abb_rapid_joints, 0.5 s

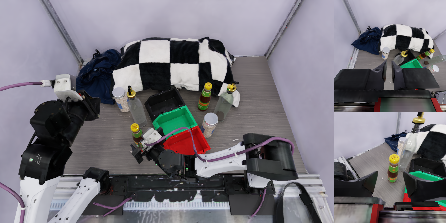R joints 84 98 44 48 40 2, 152 134 170, 71 70 -8, 70 -71 2, 79. L joints -13 35 60 -38 -8 -12, 228 269 342, 96 -9 -25, -4 -98 18, 17. Camera -114 15 854, 49 2 -87, -1 -100 -3
T_ROB_R: MoveAbsJ [84.0,97.7,44.4,47.7,39.9,1.9], vmax, fine, tool0;
T_ROB_R: g_MoveTo 79.1;
T_ROB_L: MoveAbsJ [-12.8,35.4,59.9,-38.4,-7.9,-12.1], vmax, fine, tool0;
T_ROB_L: g_MoveTo 17.2;

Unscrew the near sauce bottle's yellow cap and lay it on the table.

T_ROB_R: MoveAbsJ [83.3,98.7,44.0,48.7,40.9,2.6], vmax, fine, tool0;
T_ROB_R: g_MoveTo 78.0;
T_ROB_L: MoveAbsJ [-10.3,34.2,58.9,-35.7,-14.4,-17.0], vmax, fine, tool0;
T_ROB_L: g_MoveTo 16.9;
